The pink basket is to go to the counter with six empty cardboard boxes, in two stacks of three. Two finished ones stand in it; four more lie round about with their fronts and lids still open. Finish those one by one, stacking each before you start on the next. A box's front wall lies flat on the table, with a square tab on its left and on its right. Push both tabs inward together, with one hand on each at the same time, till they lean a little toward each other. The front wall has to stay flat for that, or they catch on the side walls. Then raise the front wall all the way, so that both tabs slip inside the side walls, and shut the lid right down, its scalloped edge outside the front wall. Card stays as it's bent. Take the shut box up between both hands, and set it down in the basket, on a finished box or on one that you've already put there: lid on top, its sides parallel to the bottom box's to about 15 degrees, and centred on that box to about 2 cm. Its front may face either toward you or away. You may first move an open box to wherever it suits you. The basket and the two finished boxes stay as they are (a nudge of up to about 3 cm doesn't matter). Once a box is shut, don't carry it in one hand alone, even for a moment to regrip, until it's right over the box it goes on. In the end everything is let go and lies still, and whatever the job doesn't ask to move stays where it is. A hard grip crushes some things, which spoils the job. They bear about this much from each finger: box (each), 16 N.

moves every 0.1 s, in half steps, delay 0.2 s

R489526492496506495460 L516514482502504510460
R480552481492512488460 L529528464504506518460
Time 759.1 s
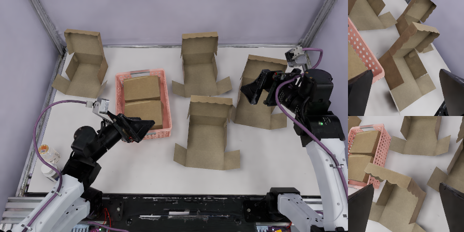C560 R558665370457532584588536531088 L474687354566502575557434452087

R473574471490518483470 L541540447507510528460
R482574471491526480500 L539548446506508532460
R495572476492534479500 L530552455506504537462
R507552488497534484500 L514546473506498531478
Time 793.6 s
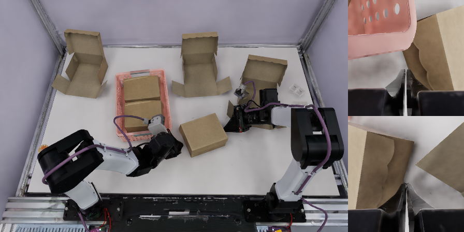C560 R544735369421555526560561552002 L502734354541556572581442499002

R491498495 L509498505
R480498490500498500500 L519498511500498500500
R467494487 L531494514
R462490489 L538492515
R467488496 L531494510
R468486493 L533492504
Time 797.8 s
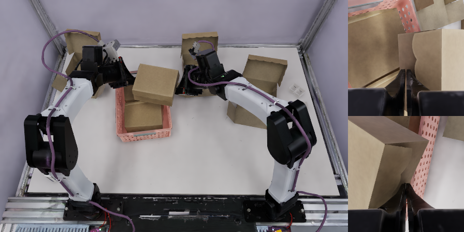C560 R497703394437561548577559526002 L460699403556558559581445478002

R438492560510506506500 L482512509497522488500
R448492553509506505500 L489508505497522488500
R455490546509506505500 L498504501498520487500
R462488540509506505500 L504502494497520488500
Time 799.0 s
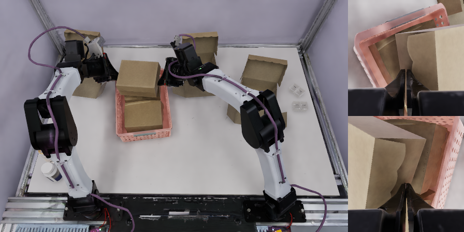C560 R482708407437559550576559526002 L444706413557559557581446476002

R484484518508504503500 L526490481498514486500
R486484518508504503500 L526490481498514486500
R486484518508504503500 L526490481498514486500
R486484518508502503500 L526490481498514486500
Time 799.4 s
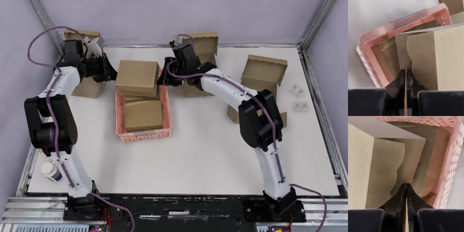C560 R481708408437559550576559526002 L443707414557559557580446475002

R486484518506502504500 L527492483497514488500
R487486510504500505500 L527492483497512488500
R488488503 L528492485497512488500
R488488499 L529492486497510488500
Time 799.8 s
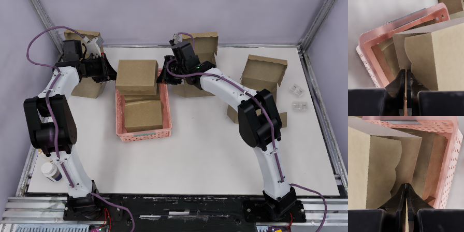C560 R481708410439559553577558525002 L443707414558559556580445474002

R488488499503496505500 L527492487497510488500
R488488497503496505500 L524492489498508490500
R488488497503496505500 L524492491498508490500
R486488498503496505500 L524492491498508490500
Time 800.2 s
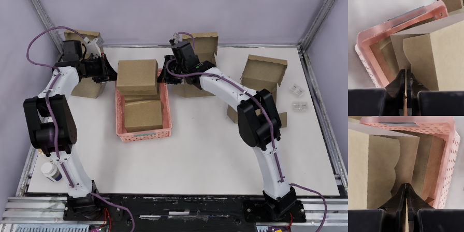C560 R481708410440559553578557525002 L443707413559558555579445473002

R486488498503496505500 L524492491498508490500
R485486496503496505500 L523492492498508492500
R485486496503494505500 L523492492498508492500
R485486496503494505500 L523492492498508492500
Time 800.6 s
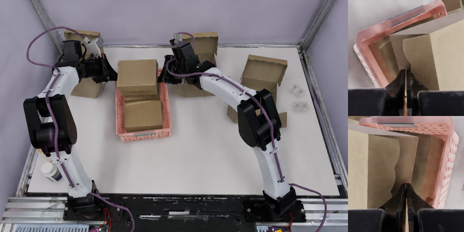C560 R481708411440559554579557524002 L443707413560558555579444473002

R487496502500496504500 L524504495494508492500
R492506506497496504500 L528514498491508491500
R494520512495498503500 L531526501487508491500
R496528511494498501500 L535534499484510490500
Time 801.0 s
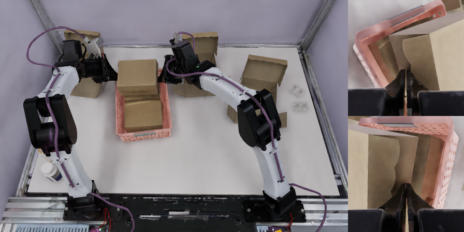C560 R481708411441560554579557524002 L443707413560558555578444473002

R500528509494498501500 L537530498484510490500
R498514505495498503500 L536518496488508493500
R496510502 L534510493493508494500
R493504499498496505500 L531506492497506495500
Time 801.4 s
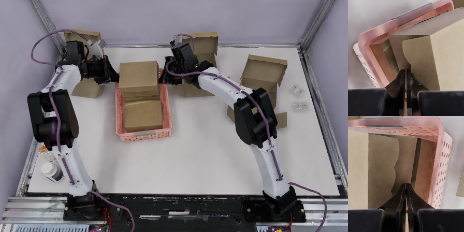C560 R482714413442563553580556521002 L444713414562561550577441476002

R490506498500496504500 L529510495497506495500
R490512498500496504500 L529514495497506495500
R490516498498496505500 L529520495497506495500
R490518498500496504500 L529522495497506495500
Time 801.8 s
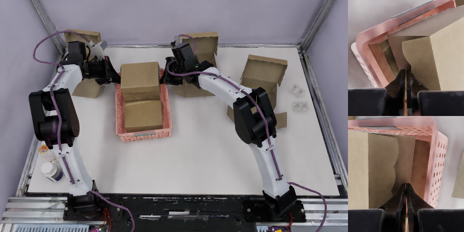C560 R483715414443564552581556520002 L444714414562561548577440477002

R490514498501496506500 L529518495499506494500
R492510497501496506500 L528514493499506494500
R491510495501496506500 L527514492497506495500
R490510494500496504500 L529514491497506495500
